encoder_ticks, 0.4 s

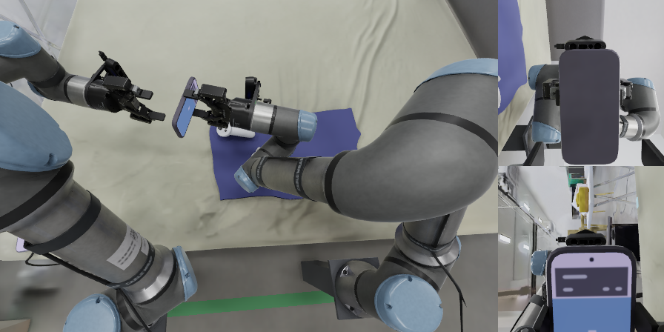R joints -46 -127 -113 59 121 90, 490 147 288, 26 97 0, 0 0 -100, 76. L joints -61 -119 -87 -155 45 90, 479 223 287, -27 -96 1, 0 1 100, 87. Camera 137 28 756, 35 -5 -94, -5 -100 4
1523,609,767,2719,3427,3066,76,1352,700,1056,286,2556,3074,87

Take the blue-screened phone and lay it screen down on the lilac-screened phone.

1523,609,767,2719,3427,3066,44,1301,737,1002,302,2505,3075,88
